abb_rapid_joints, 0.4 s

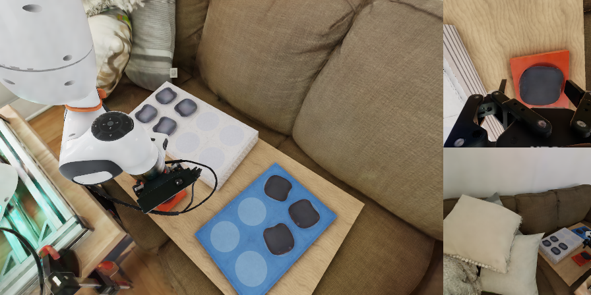R joints -33 58 0 -142 -1 201 -110, 284 -180 231, -1 1 -100, -98 21 1, 87. Camera 278 -518 880, 30 42 -86, 70 -71 -11
MoveAbsJ [-33.0,58.2,0.1,-142.4,-1.5,200.5,-110.1], vmax, fine, tool0;
g_MoveTo 86.7;

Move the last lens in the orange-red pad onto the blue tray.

MoveAbsJ [-31.5,59.4,0.5,-144.6,-0.4,204.5,-109.2], vmax, fine, tool0;
g_MoveTo 87.8;
